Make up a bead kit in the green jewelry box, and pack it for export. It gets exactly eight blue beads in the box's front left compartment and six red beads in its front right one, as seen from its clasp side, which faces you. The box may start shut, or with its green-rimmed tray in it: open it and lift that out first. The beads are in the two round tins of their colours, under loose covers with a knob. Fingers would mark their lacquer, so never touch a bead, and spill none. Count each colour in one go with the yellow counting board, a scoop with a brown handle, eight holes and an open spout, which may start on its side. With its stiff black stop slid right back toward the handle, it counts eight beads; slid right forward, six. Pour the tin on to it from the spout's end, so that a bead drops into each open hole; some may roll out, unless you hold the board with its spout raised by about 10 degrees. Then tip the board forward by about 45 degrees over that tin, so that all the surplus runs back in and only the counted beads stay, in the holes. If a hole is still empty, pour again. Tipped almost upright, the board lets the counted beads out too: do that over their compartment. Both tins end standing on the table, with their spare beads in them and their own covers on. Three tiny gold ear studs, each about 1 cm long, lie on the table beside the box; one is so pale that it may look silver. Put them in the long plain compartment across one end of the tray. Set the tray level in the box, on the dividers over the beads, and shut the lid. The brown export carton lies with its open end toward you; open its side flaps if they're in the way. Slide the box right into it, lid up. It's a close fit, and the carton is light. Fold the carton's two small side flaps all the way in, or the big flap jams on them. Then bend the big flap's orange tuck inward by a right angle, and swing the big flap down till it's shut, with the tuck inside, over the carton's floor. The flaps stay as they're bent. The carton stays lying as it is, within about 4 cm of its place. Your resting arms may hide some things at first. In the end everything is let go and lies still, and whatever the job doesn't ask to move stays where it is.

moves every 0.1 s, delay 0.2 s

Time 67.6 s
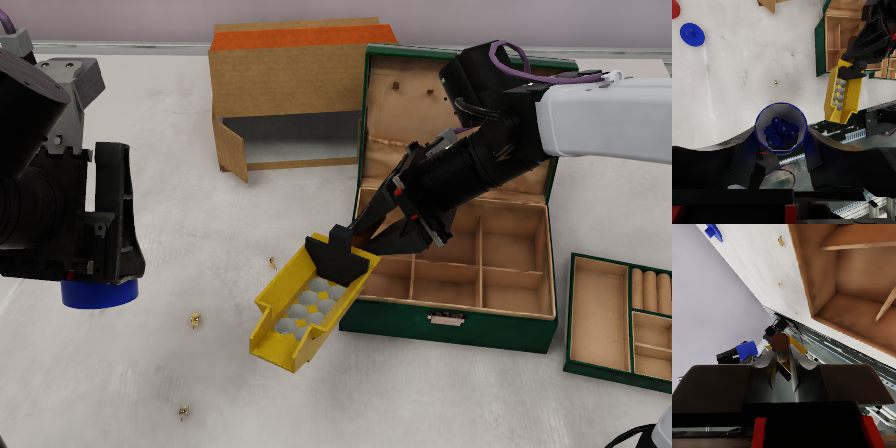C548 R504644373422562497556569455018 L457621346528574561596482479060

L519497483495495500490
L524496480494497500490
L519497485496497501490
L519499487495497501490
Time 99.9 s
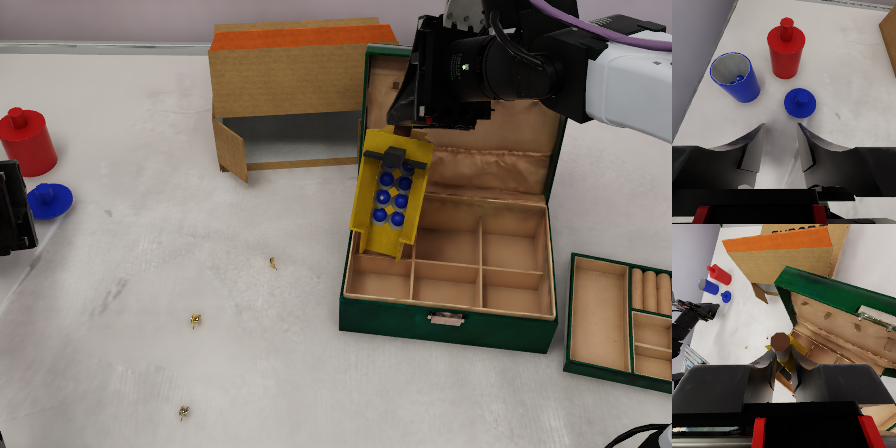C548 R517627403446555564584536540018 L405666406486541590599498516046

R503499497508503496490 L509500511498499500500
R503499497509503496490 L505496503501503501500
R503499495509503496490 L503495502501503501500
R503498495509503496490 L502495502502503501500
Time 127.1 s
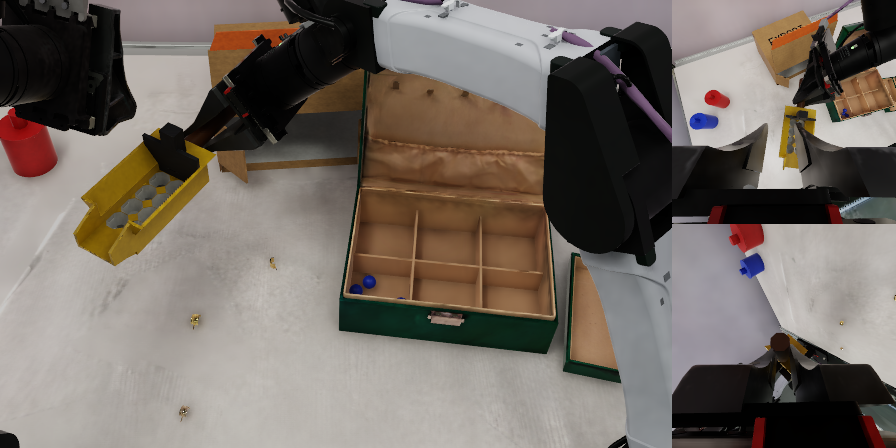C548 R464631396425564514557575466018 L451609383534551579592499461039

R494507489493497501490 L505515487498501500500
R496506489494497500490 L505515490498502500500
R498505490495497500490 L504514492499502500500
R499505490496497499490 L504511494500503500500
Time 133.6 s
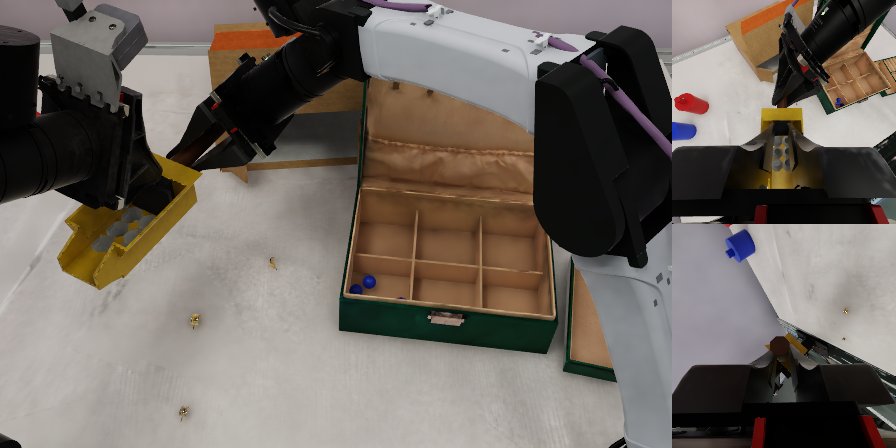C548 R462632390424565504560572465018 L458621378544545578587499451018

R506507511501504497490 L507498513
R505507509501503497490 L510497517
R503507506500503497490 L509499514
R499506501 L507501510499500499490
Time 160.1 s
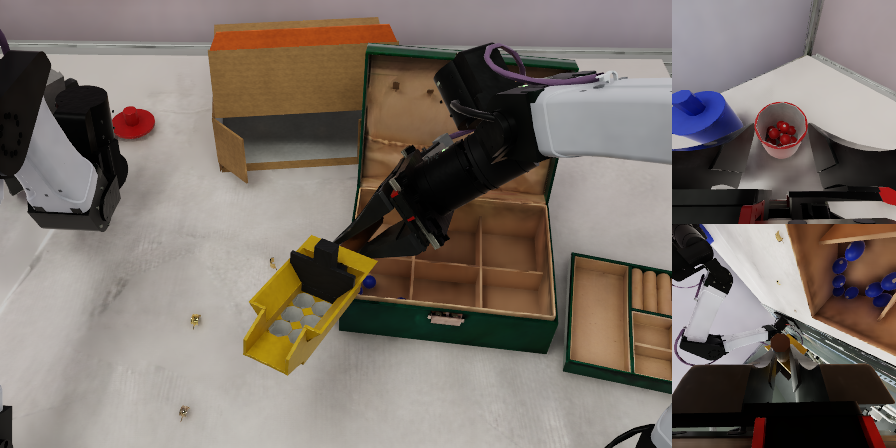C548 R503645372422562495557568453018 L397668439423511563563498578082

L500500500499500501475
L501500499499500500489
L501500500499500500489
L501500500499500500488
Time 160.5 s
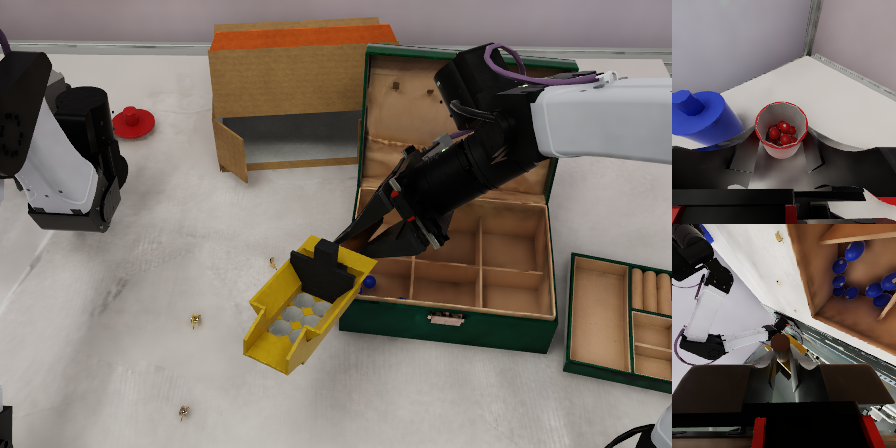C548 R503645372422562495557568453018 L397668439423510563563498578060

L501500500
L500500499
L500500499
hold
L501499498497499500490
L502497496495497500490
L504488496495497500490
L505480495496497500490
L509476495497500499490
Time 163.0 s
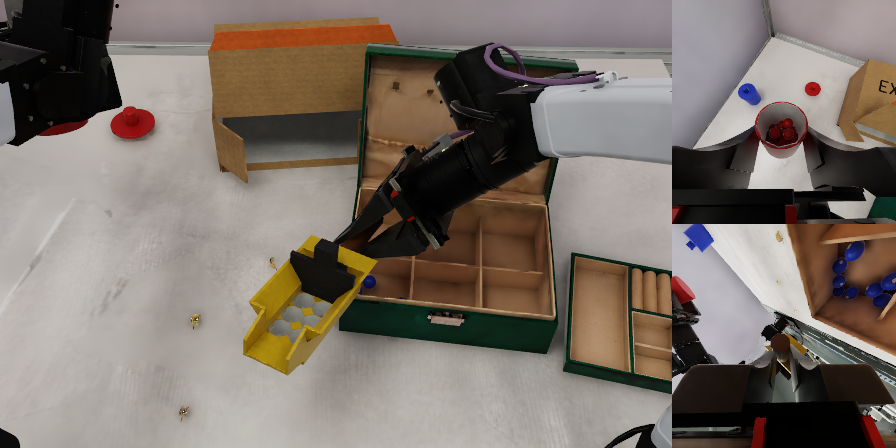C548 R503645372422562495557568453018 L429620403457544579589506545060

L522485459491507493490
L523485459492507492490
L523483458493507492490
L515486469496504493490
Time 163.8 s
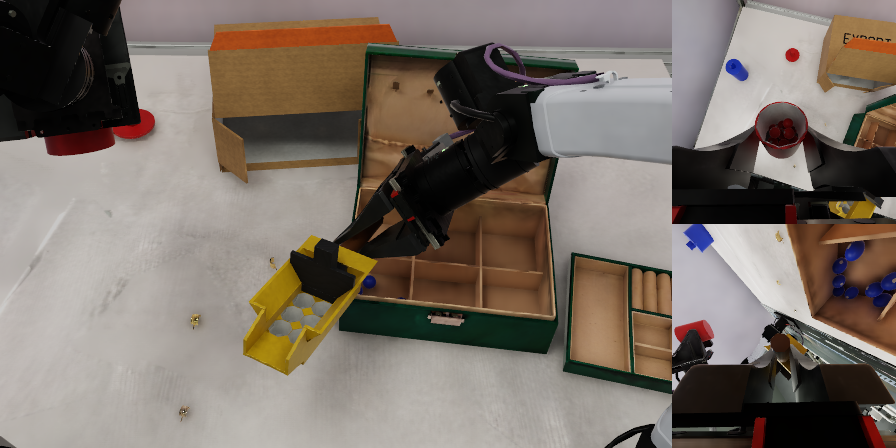C548 R503645372422562495557568453018 L443611382476560576596503527060

L518493471496504492490
L520495470495504492490
L527493466494506492490
L522494474496504493490
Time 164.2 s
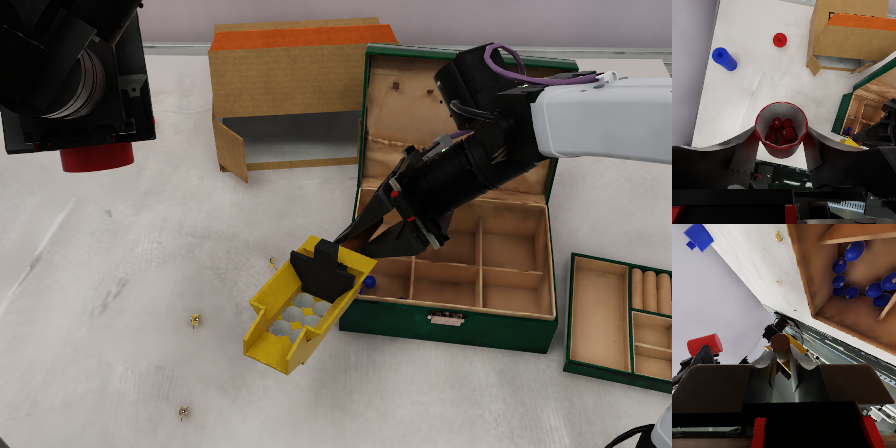C548 R503645372422562495557568453018 L450608373486565574598500519060

L521497474495503493490
L522502473494504493490
L528502468494506492490
L524501475496505492490
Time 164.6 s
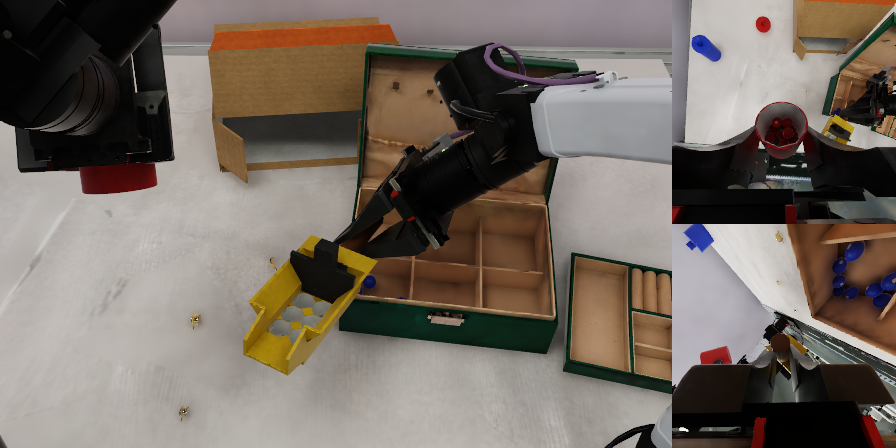C548 R503645372422562495557568453018 L457607365496569572599496510060

L522504475495503493490
L523508474494504493490
L529510469493506493490
L525509474494505493490
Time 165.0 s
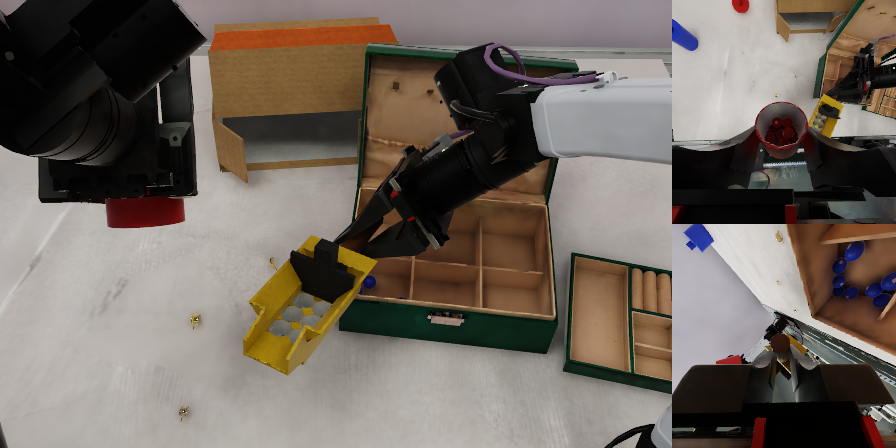C548 R503645372422562495557568453018 L465608355507573568600491500060

L525511475494504493490
L526513474494504493490
L530517469493506493490
L526517475494504494490
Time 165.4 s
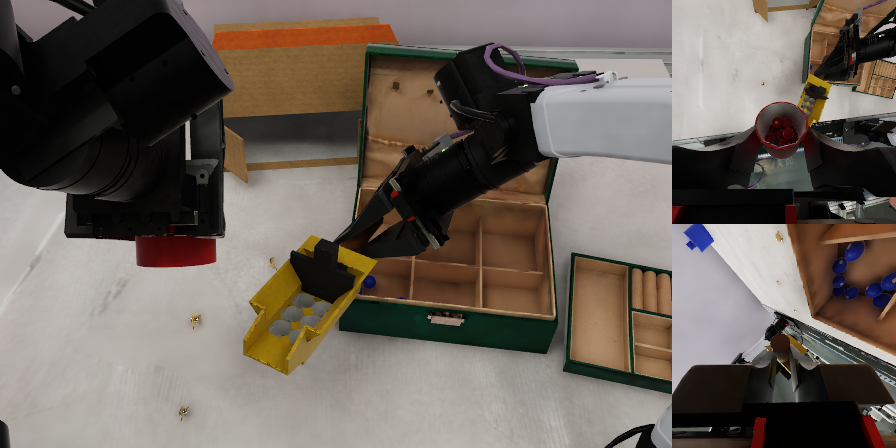C548 R503645372422562495557568453018 L473609346518576562598484491060

L527519476494503493490
L530519476494504492490
L534521471494506491490
L531518475494505491490
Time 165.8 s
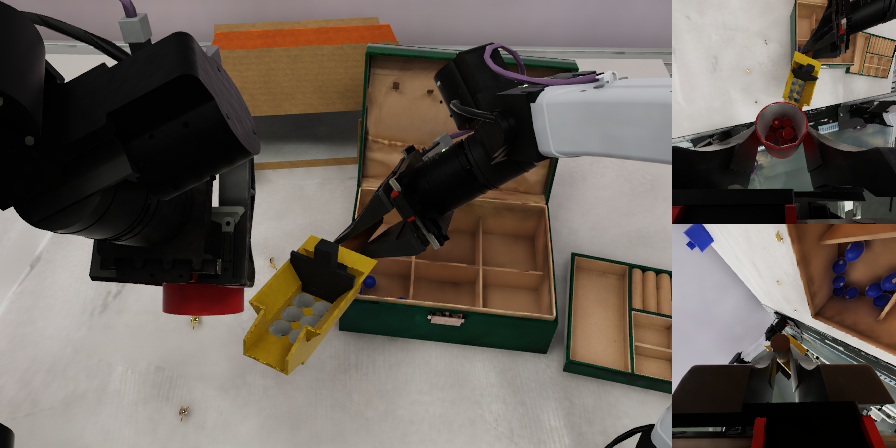C548 R503645372422562495557568453018 L478613338525579556597481484060

L534518479496506490490
L535518482497506489490
L536518483498508489490
L535515483498508489490
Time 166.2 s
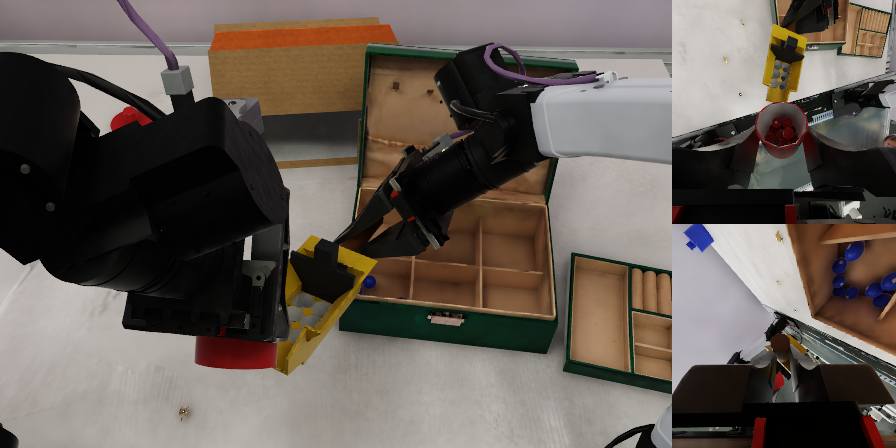C548 R503645372422562495557568453018 L485618331533580550594476476060

L529508489498505490490
L518507498500502494490
L510508505501500498490
L504511508502499501490
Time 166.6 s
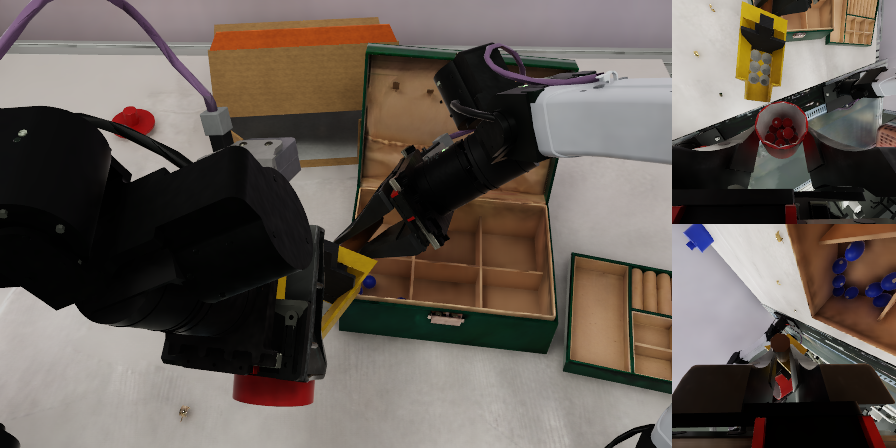C548 R503645372422562495557568453018 L492623326542579545590469471060

L501512509503499502490
L500512510503498502490
L500511511503498501490
L500510512503498501490
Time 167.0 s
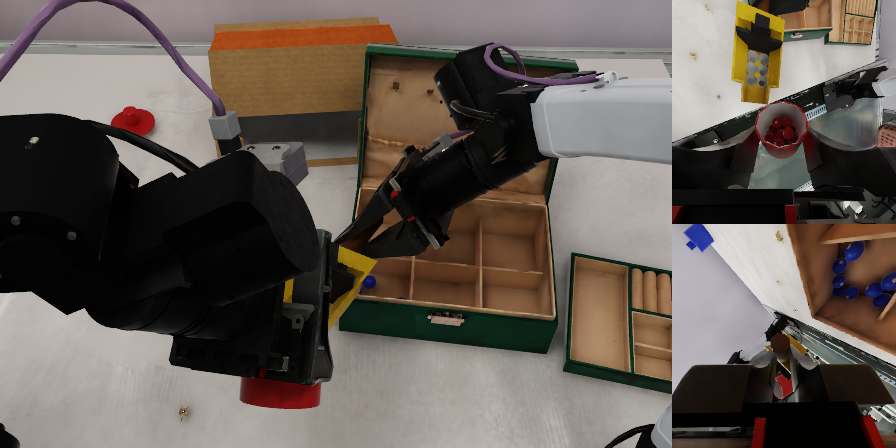C548 R503645372422562495557568453018 L493625327541579546591470470060

L500509512503498501490
L501507510503498500490
L502505508503498500490
L502504506502498499490
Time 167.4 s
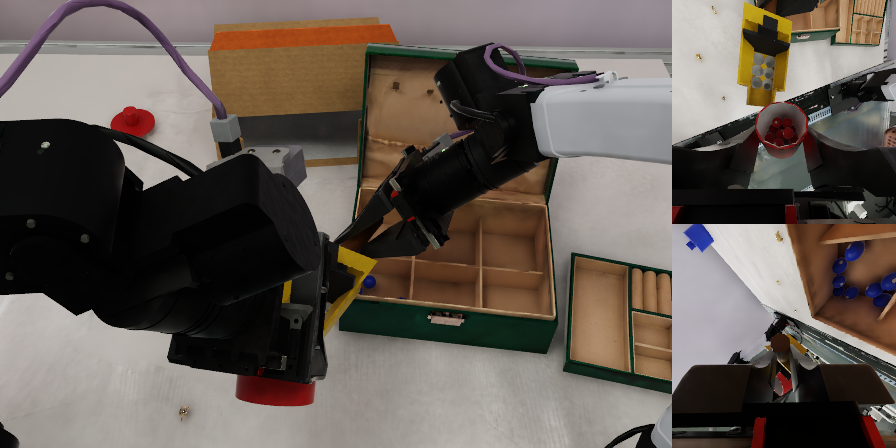C548 R503645372422562495557568453018 L492626329539579547591472470060

L502504506502498499490
L502504506502498499490
L502504506502498499490
L502503506
L502501505
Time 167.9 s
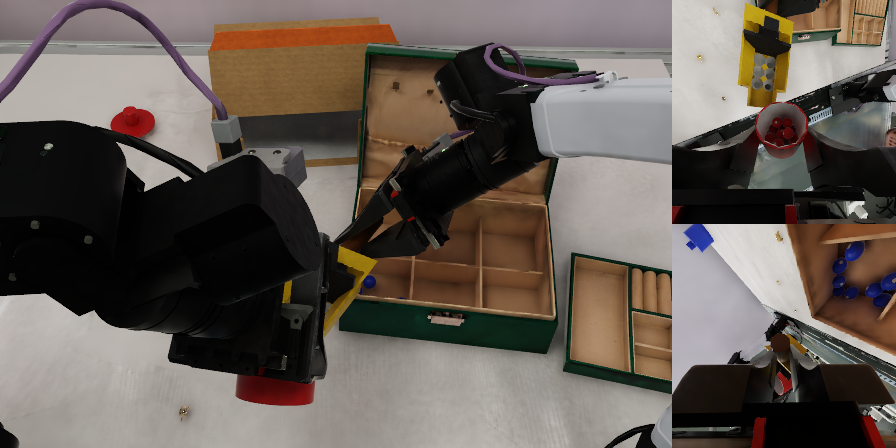C548 R503645372422562495557568453018 L492627329539579547592473471060

L502499504
L501499502
hold
hold
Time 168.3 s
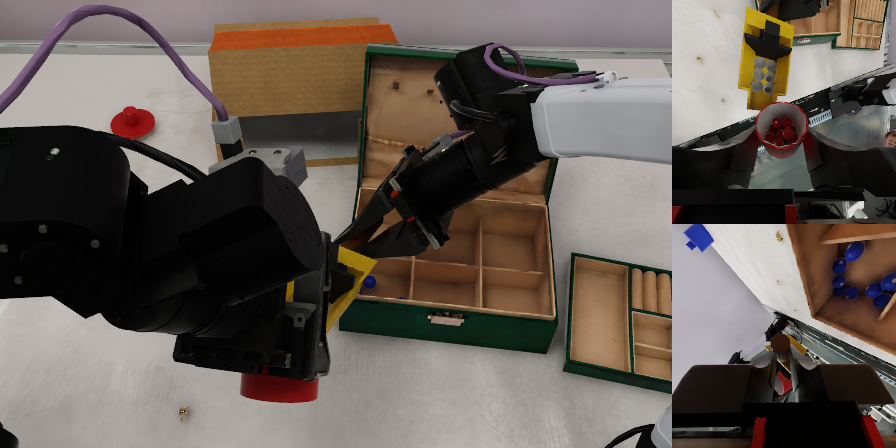C548 R503645372422562495557568453018 L492627330539578548592472471060

hold
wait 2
L496503495496504504490
L493506490491507506490
L492506489486508507490
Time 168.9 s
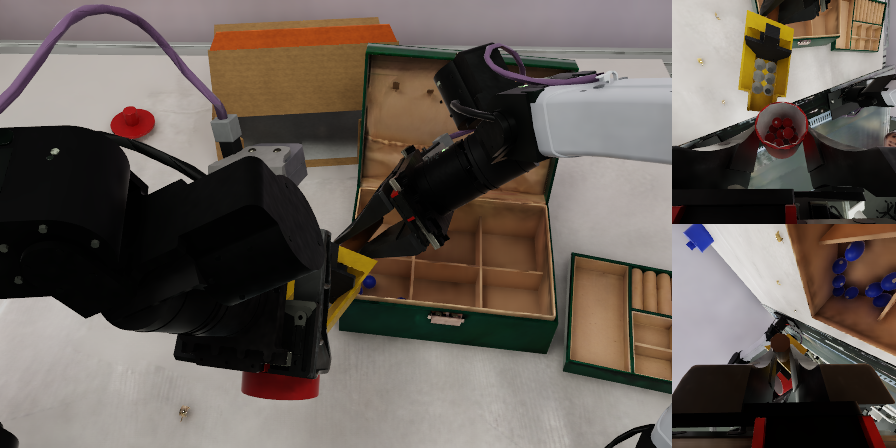C548 R503645372422562495557568453018 L492627331539578549592472471060

L493505488481508506490
L495501489479507505490
L498496489478506502490
L501492488479505500490
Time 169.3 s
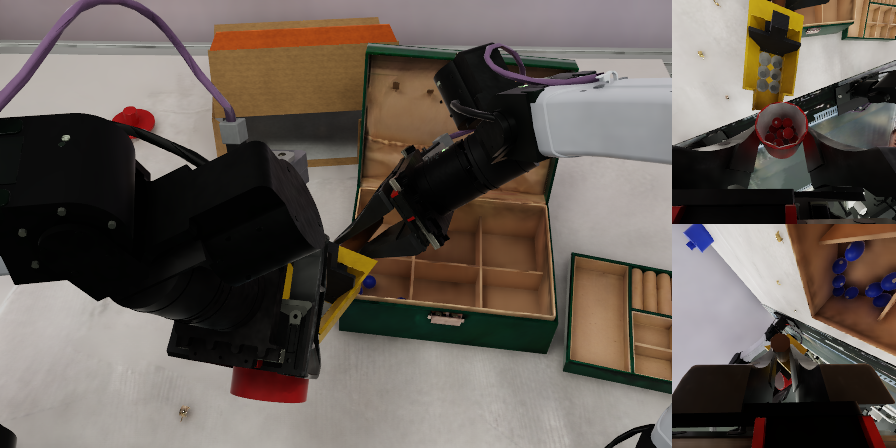C548 R503645372422562495557568453018 L490631331534586539593475472060

L501491488479505500490
L501491488481504500490
L501491488482504499490
L501492487483504499490
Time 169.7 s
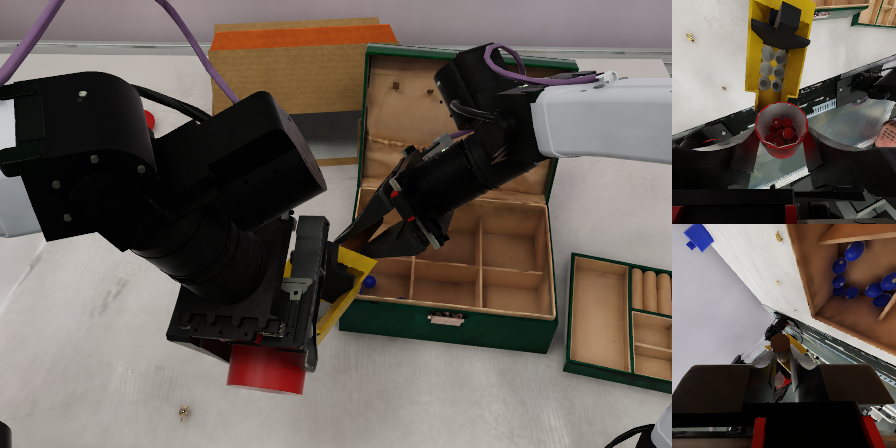C548 R503645372422562495557568453018 L490630332533591525593472476060

L501491487483504499490
L501490488483503499490
L502490488483503499490
L501490487483503499490
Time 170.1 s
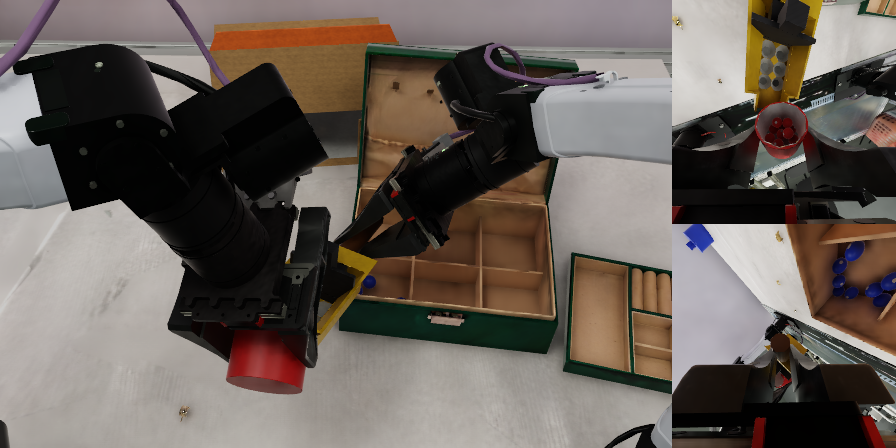C548 R503645372422562495557568454018 L490630332532593516593471479060

L501490487483503499490
L501489487483503499490
L501489487484503499490
L501488487484503498490
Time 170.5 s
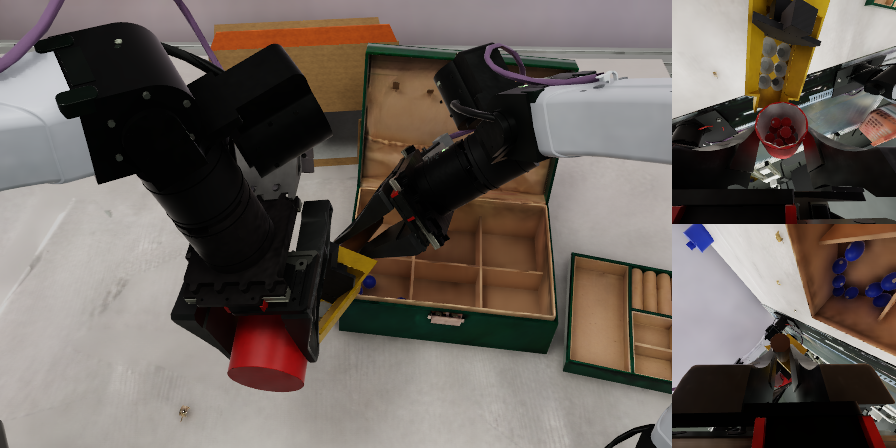C548 R503645372422562495557568454018 L490630333531595505594470484060

L501488487484503498490
L501487487484503498490
L501487487485503498490
L501487486485503498490
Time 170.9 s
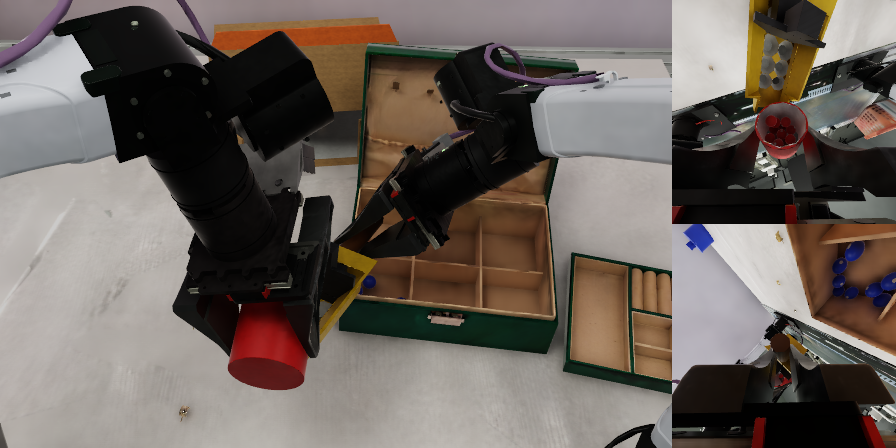C548 R503645372422562495557568454018 L490630333530595497594470486060

L501487486484502498490
L501486486484502498490
L501486487484502498490
L501486486484502498490
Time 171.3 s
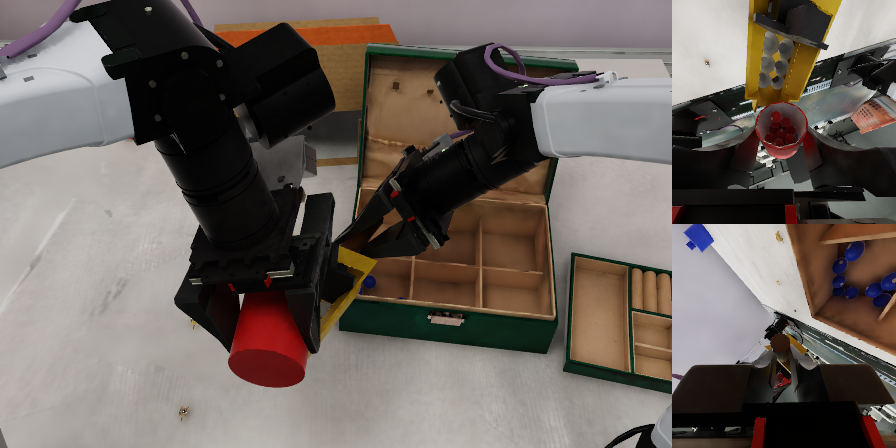C548 R503645372422562495557568454018 L490629334530595489594469489060

L501485486483502498490
L501486487484501498490
L501486487484501498490
L502487488487500498490
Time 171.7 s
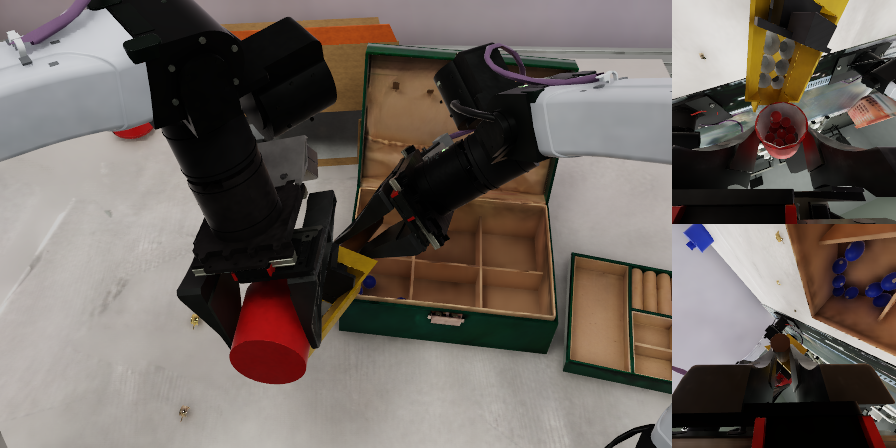C548 R503645372422562495557568454018 L490629334529594481595469492060

L503487489489500498490
L505488492492499497490
L505488494495499497490
L504488493495499497490
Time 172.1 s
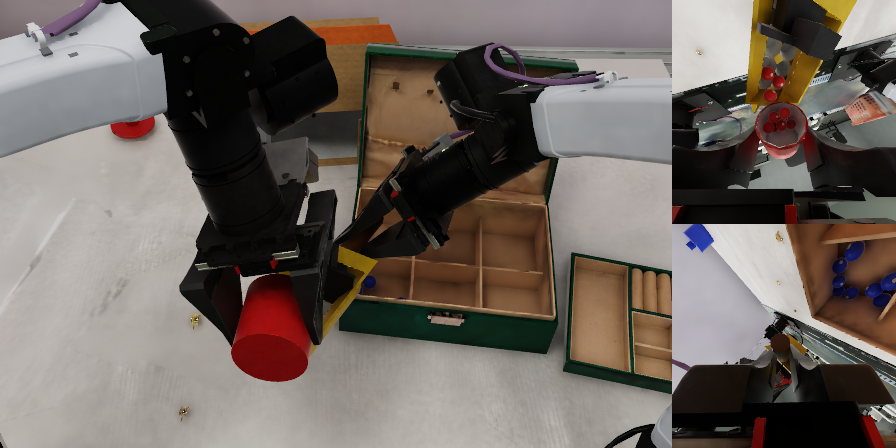C548 R503645372422562495557568454018 L491629335528593478595470493060

L504488492495499497490
L504488492495499497490
L504488492495499497490
L504488492495499497490
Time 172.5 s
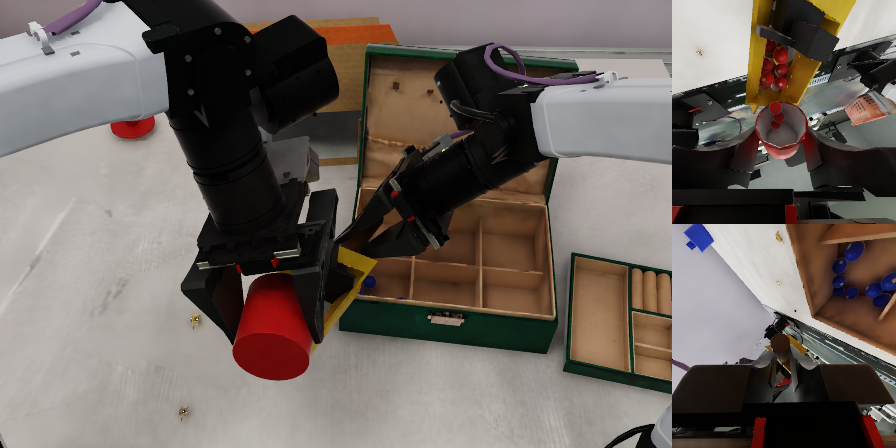C548 R503645372422562495557568454018 L491629335528593478595470493060

L504488492495499497490
L506491498501497497490
L507496503507494497490
L505498503515494497490
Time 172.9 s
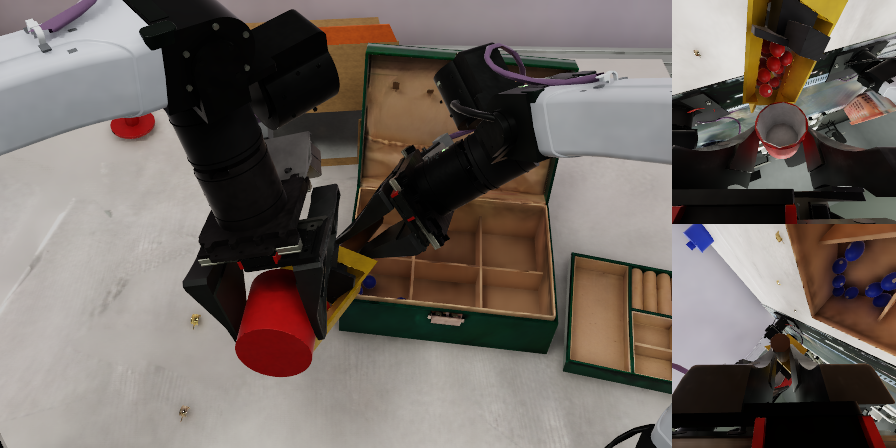C548 R503645372422562495557568454018 L492627335531593478594467494060

L503497504522494496490
L499496500525495496490
L497497501525495497490
L497499503526494497490
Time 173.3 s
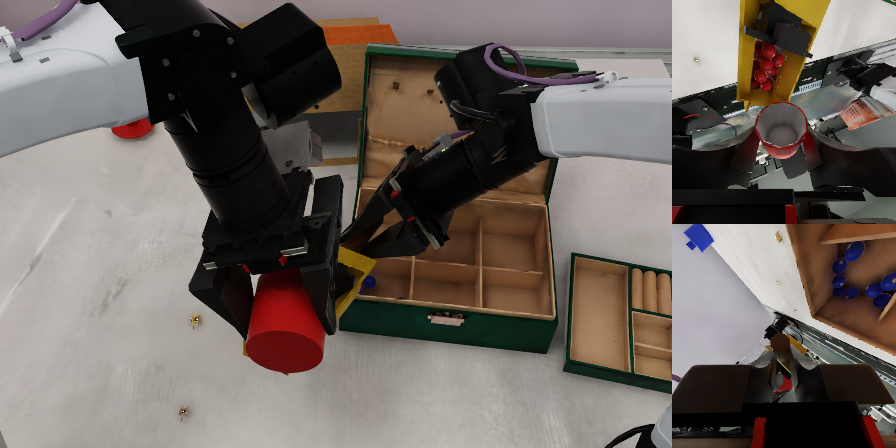C548 R503645372422562495557568454018 L493626334534594493593465492060

L498501505526494498490
R500499501 L499501505526494497490
L500498506527493496490
R501498502500501501490 L501499507527493494490
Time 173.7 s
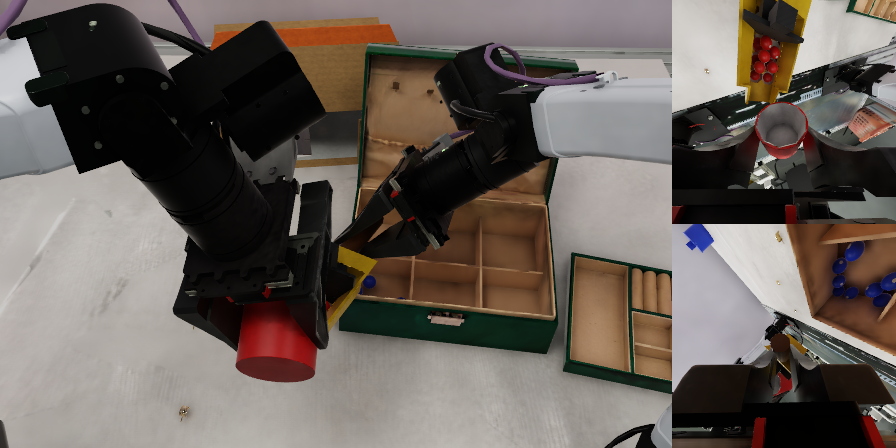C548 R503645372422562495557568454018 L492624331537592513592465484060

R502498503500502501490 L501499506527494493490
R503497503500503501490 L501504506526495491490
R504496504501504501490 L501508504526496490490
R505496503501504501490 L499512503525497489490
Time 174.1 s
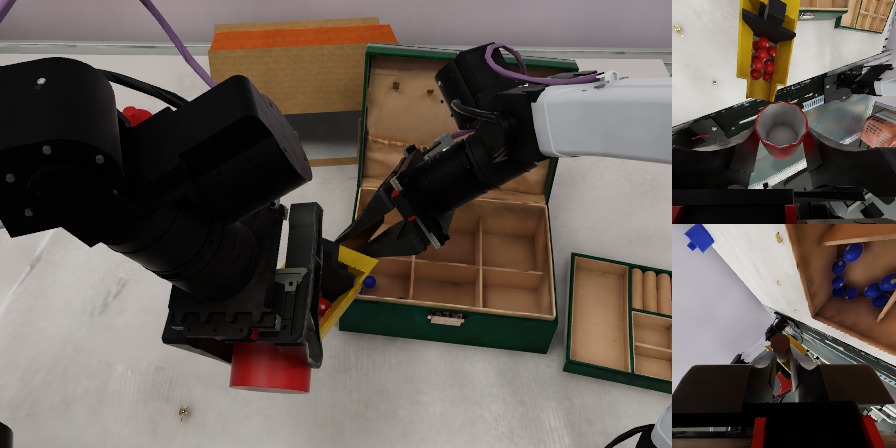C548 R504645372422562496556568453018 L491625328540587530591466477060

R506495502501505501490 L499513503525497488490
R506495502501506501490 L499512503524497487490
R507495503501506501490 L499512503524497487490
R506496503501507500490 L500511503526500489490
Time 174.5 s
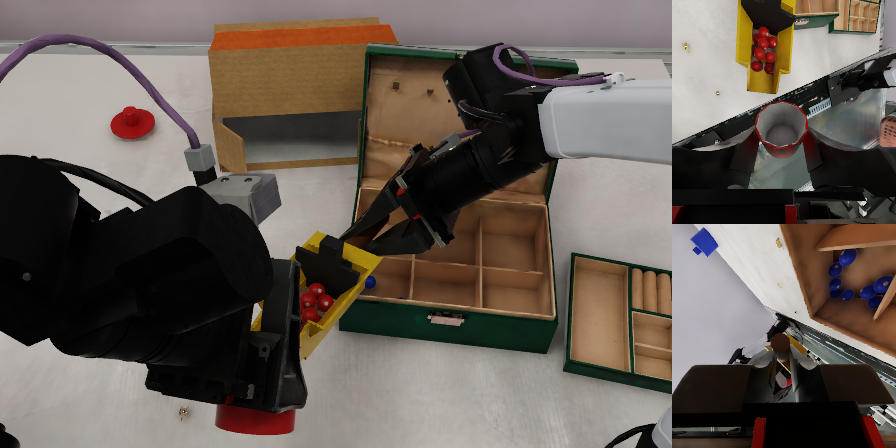C548 R505644373421562499554569452018 L488631323548575545587466464060

R506497504502507499490 L499512503527502491490
R505497502502507499490 L502511510527502493490
R505496501502507499490 L503509516527502495490
R504495500502507499490 L505506526526499497490
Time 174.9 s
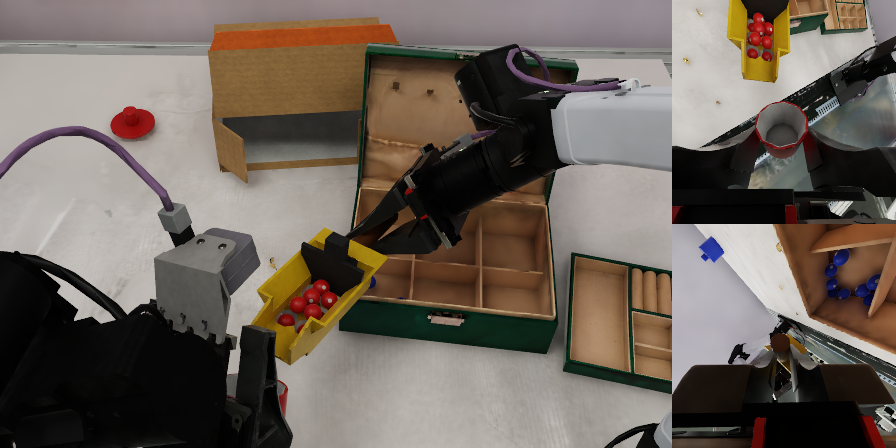C548 R507644373421562502553569450018 L486637320555565552582469452060

R504495499502507499490 L506505530526498498490
R503495498502506499490 L506504530526498498490
R502496497502506499490 L505505529526499498490
R502496496501505499490 L502505528524498499490
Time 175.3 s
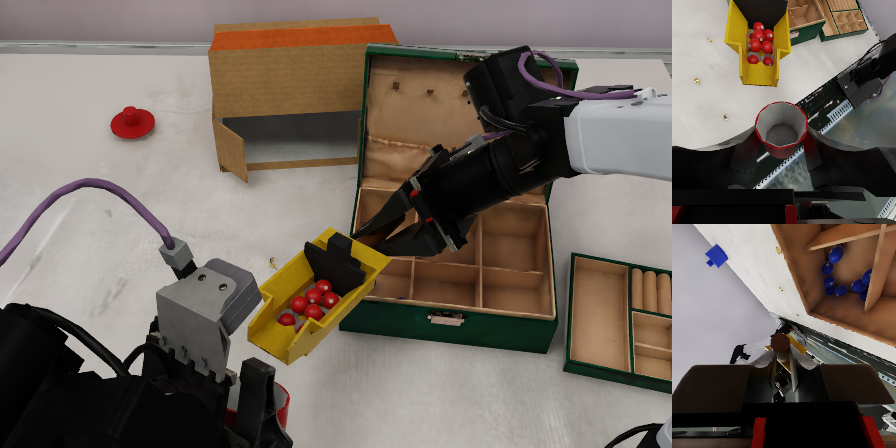C548 R508643372422563506551569449018 L486642323558554561580479443060

R501497496501505499490 L501503525521497499490
R501497497501504499490 L501499522518497498490
R500498498501503500490 L500497518514496497490
R499499497 L498499515510496498490
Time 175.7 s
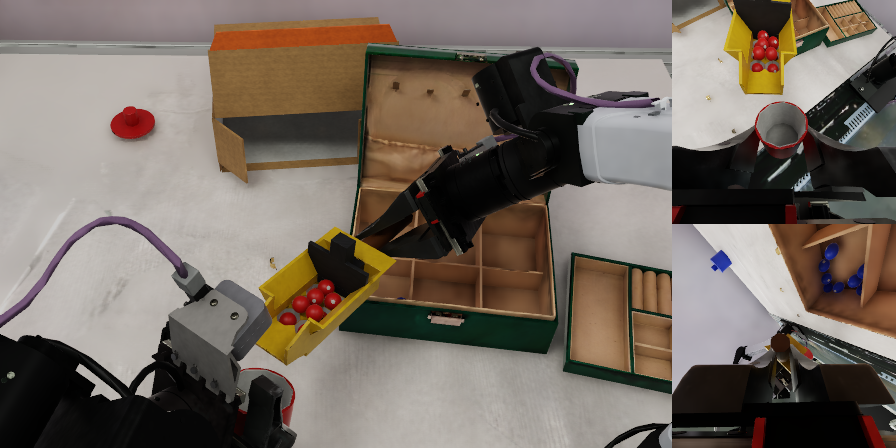C548 R509642371423563510550569447018 L487647328559545567578491438060

R498499496500500500490 L496500512508496499490
R498498495 L495503510506497500490
R498497495500498501490 L493506509505497501490
R498497494 L493507508504497501490
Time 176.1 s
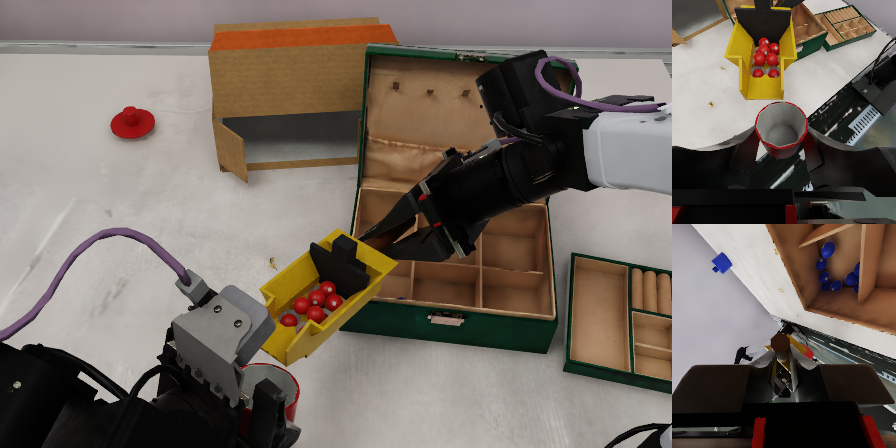C548 R510642371423563511549569447018 L487647329559542569577494437060

R498497494 L494504508504497501490
R498497494 L495503508504497500490
R498497494 L495503508504497500490
R498497494 L495503507504497500490
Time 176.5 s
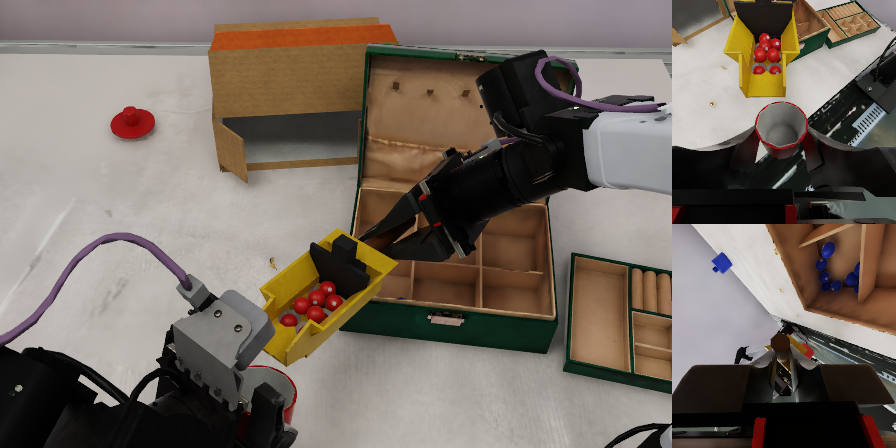C548 R510642371423563511549569447018 L487649330559542569578495437060

R498497494 L495502507504497500490
R498498494 L496502507504497500490
R498499495 L496501507504497500490
R499501496 L498498506504497499490
R499501498 L499497505503497498490
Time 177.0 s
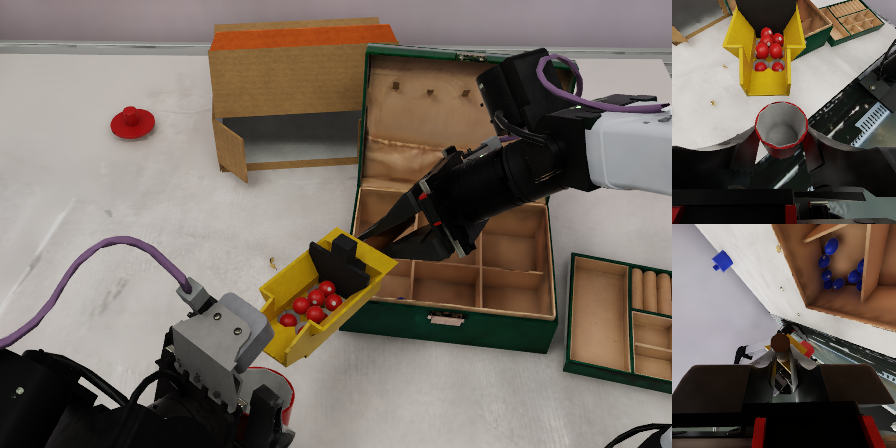C548 R509641370423563511549570448018 L486650330558542569578496437060

R500501499 L500497503
L500499502
hold
hold
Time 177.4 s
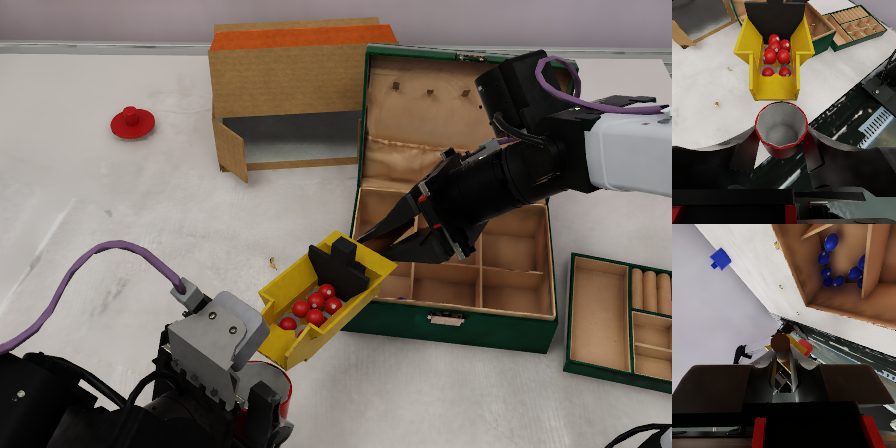C548 R509641369423563510549569447018 L486649332557539572579497439060

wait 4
R500501503504501500490
R501501506508502499490
R503502504509502498490
R504501502511502497490
